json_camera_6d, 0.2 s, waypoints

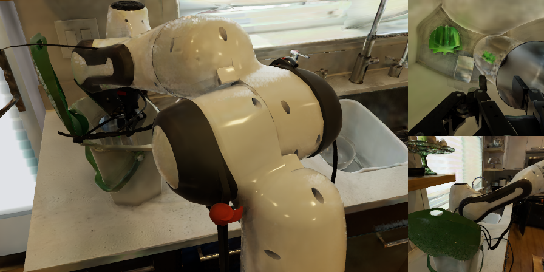R -207 -21 969, -16 71 68, -68 -58 44, 32. Camera 770, 1 -76 -64
{"arm": {"position": [-0.207, -0.021, 0.969], "rotation": [-0.711, 0.398, -0.580, -0.685, -0.579, 0.442], "gripper": 0.032}}

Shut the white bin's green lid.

{"arm": {"position": [-0.202, -0.042, 0.948], "rotation": [-0.710, 0.408, -0.574, -0.687, -0.579, 0.439], "gripper": 0.032}}
